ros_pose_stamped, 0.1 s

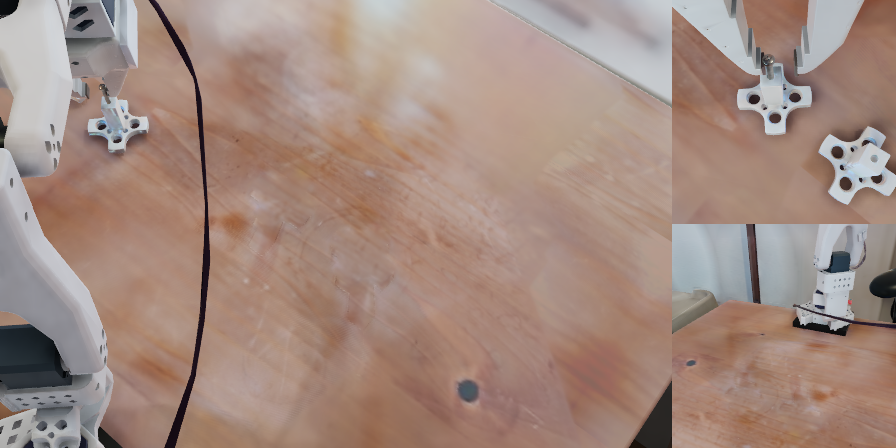R 172 171 54, 12 12 -99, -69 72 0, 14. Camera 8 -184 553, 35 29 -89, 64 -77 0
pose: {position: {x: 0.1719, y: 0.1711, z: 0.0540}, orientation: {x: -0.371, y: 0.925, z: 0.031, w: 0.078}}
gripper: {position: 0.0138}

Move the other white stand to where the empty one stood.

pose: {position: {x: 0.1734, y: 0.1719, z: 0.0698}, orientation: {x: -0.327, y: 0.942, z: 0.033, w: 0.072}}
gripper: {position: 0.0245}
